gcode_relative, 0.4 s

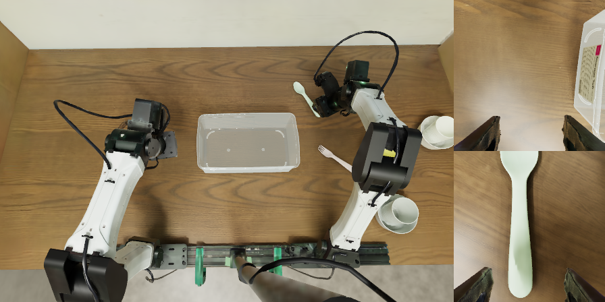R 492 -296 48, 36 20 -91, 49 -87 0, 50. L 298 208 172, 33 -4 -94, 10 -99 8, 45. Camera 33 30 922, 32 0 -95, -1 -100 0

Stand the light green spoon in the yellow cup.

T1 G91 G1 X-1.2 Y0.3 Z-2.3 A0.0 B0.0 C0.0 S50.8
T2 G91 G1 X0.0 Y0.0 Z0.0 A0.0 B0.0 C0.0 S45.9
